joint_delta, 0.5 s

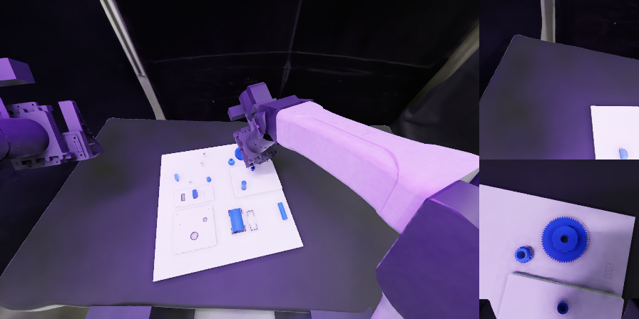R joints 24 116 95 -44 0 0, 410 -62 73, 39 18 -90, 41 -91 0, 36. L joints 12 73 72 -40 0 -1, 338 320 218, 73 15 -66, 21 -98 1, 73. Camera 121 -17 510, 57 0 -82, 1 -100 0

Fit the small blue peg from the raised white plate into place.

R500485495476504498501
